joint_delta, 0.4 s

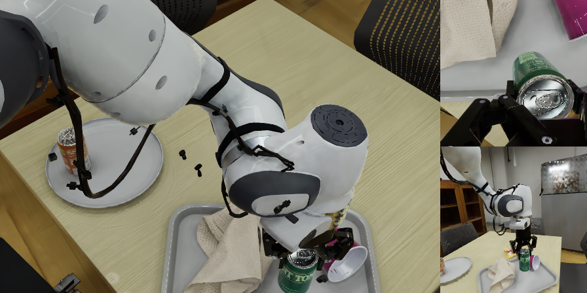R joints 12 19 -36 -131 20 144 100, 474 -225 163, -1 2 -100, 62 -79 -2, 58. Camera 53 -414 977, 49 42 -76, 65 -76 0

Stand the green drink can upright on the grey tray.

R448593552544569543451460
